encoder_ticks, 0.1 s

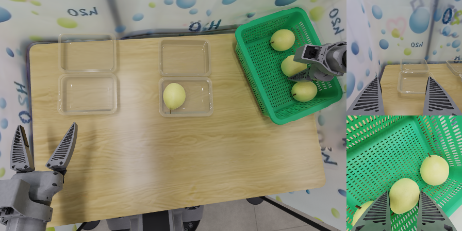R joints 81 -76 -159 -100 21 -32 40, 509 -524 55, 25 -13 -96, 92 -28 28, 76. L joints 128 -3 -8 -163 -5 18 -6, 339 256 157, 92 -1 -39, -1 -100 0, 119. Base. Camera 290 -6 712, 11 -11 -99, -7 -99 10
2974,1181,237,907,2283,1689,2507,76,3505,2009,1955,193,1990,2249,1975,119,0,0,2048

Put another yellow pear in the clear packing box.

3026,1167,212,877,2269,1666,2553,71,3505,2009,1955,193,1990,2249,1975,119,0,0,2048
